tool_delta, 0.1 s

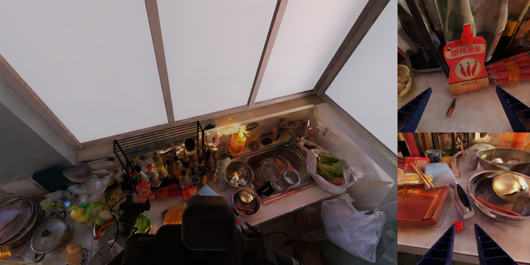R 278 1191 226, -42 34 84, 90 0 44, 32. L -358 1113 354, -1 60 80, 100 2 0, 103. Camera 1248, 0 79 62, 100 -1 0

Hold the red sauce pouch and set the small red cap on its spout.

R494498500500500500499 L500500500
